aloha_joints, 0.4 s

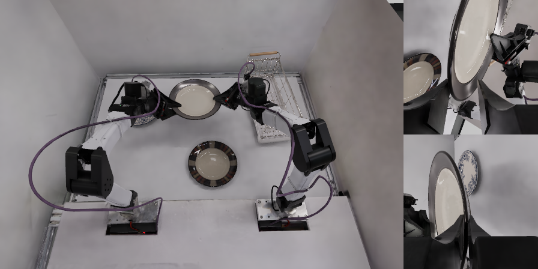R joints 18 101 64 14 -27 61, 437 -52 215, 64 68 -36, 0 -46 -89, 6. L joints -9 86 63 -15 38 -63, 367 123 244, 51 -70 -50, 30 -40 87, 36. Camera -164 30 976, 48 -1 -87, -2 -100 0
[-0.160, 1.496, 1.100, -0.270, 0.666, -1.099, 0.42, 0.314, 1.759, 1.114, 0.250, -0.463, 1.059, 0.07]

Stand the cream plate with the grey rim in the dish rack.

[-0.004, 1.359, 1.008, -0.392, 0.744, -1.009, 0.42, 0.213, 1.654, 1.189, -0.010, -0.499, 0.898, 0.00]
